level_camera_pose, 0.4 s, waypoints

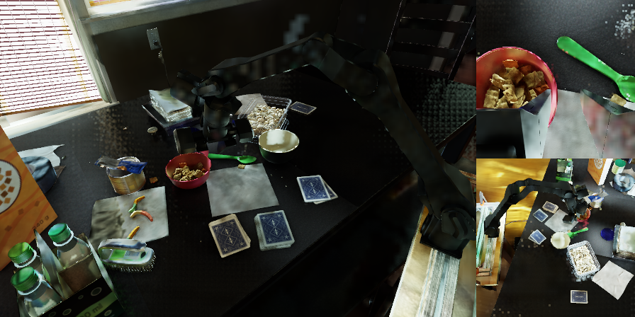R -91 432 589, -19 92 34, 94 7 34, 29. Camera 503, -3 61 79, 100 6 0
R477608397481592534594507534029

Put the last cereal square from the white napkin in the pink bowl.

R495616400502597523598503480029
